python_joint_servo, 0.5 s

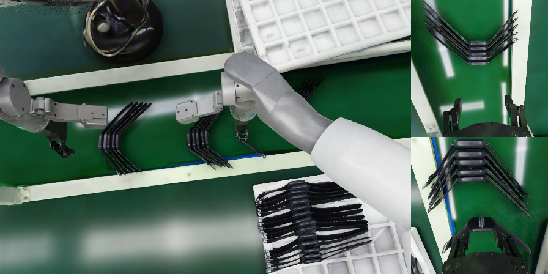R joints 75 10 -101 -49 14 39 64, 509 -86 61, 0 1 -100, 100 -2 0, 42. L joints -97 35 127 -61 -30 16 -64, 521 308 127, 0 0 -100, -100 4 0, 72. Camera 295 -39 863, 24 5 -97, -11 -99 -8
right.servo_j([1.307, 0.181, -1.757, -0.860, 0.242, 0.676, 1.114])
right.gripper.move(0.042)
left.servo_j([-1.687, 0.614, 2.214, -1.071, -0.526, 0.278, -1.118])
left.gripper.move(0.072)

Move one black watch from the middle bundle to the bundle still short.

right.servo_j([1.347, 0.287, -1.837, -0.902, 0.308, 0.583, 1.085])
right.gripper.move(0.037)
